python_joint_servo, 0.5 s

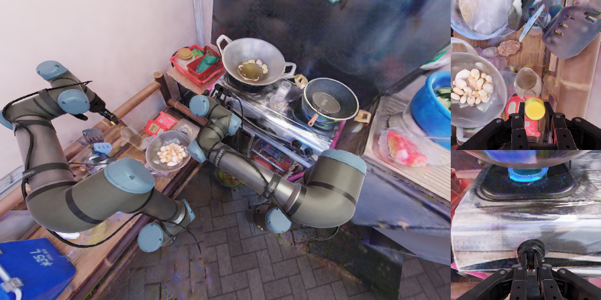R joints -42 -97 -92 -78 45 88, 605 -109 355, 56 -46 -69, -66 -75 -3, 15. L joints -58 -106 -75 -89 88 -113, 590 511 305, 0 -1 -100, 57 82 -1, 32. Camera 85 -8 984, 38 -9 -92, -11 -99 5
right.servo_j([-0.732, -1.690, -1.598, -1.364, 0.790, 1.537])
right.gripper.move(0.015)
left.servo_j([-1.013, -1.856, -1.304, -1.562, 1.539, -1.977])
left.gripper.move(0.032)

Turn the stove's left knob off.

right.servo_j([-0.728, -1.689, -1.611, -1.344, 0.772, 2.447])
left.gripper.move(0.000)
